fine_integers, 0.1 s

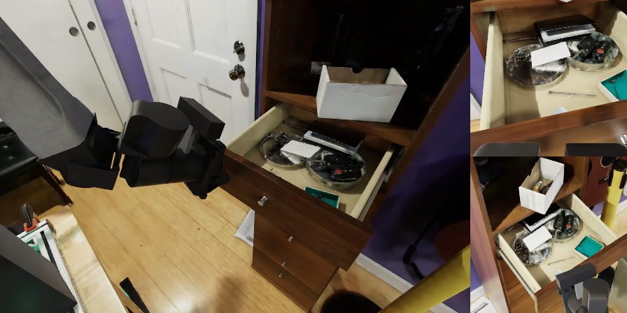R 412 -247 -63, 85 -20 -49, -22 -98 0, 0. Camera 193 -480 302, 54 49 -69, 65 -76 -4
41220,-24736,-6327,25993,-2897,15211,0

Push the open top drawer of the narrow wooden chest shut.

44038,-24309,-7434,25847,-2929,15751,0
